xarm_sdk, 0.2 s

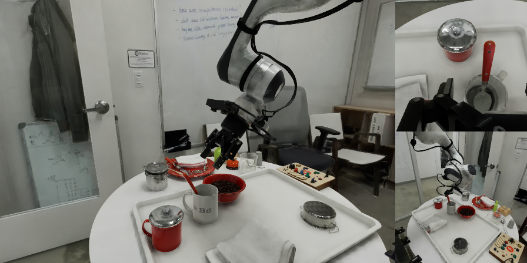R 623 180 198, 5 65 -76, 99 -10 -2, 84. Camera 127 475 446, 86 -45 -25, -47 -88 -1
arm.set_servo_cartesian([622.8, 180.1, 197.9, -178.6, -40.4, 83.3])
arm.set_gripper_position(850)

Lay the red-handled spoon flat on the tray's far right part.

arm.set_servo_cartesian([631.9, 192.7, 192.5, -180.0, -44.4, 83.7])
